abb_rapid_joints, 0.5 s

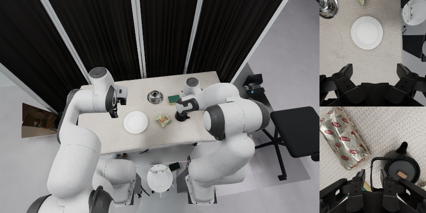R joints -2 9 8 -143 -16 158 96, 490 -195 89, 11 -7 -99, -86 50 -13, 31. L joints 0 -41 1 -153 -1 113 45, 337 250 315, 3 -2 -100, -100 -2 -3, 85. Camera -108 32 1157, 48 -2 -88, -1 -100 2
T_ROB_R: MoveAbsJ [-2.3,9.1,8.5,-143.4,-16.3,157.6,96.1], vmax, fine, tool0;
T_ROB_R: g_MoveTo 31.0;
T_ROB_L: MoveAbsJ [-0.1,-41.2,0.6,-152.7,-0.8,113.2,44.6], vmax, fine, tool0;
T_ROB_L: g_MoveTo 85.0;

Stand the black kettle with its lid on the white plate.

T_ROB_R: MoveAbsJ [-1.0,10.7,7.1,-142.6,-16.2,158.9,95.5], vmax, fine, tool0;
T_ROB_R: g_MoveTo 31.1;
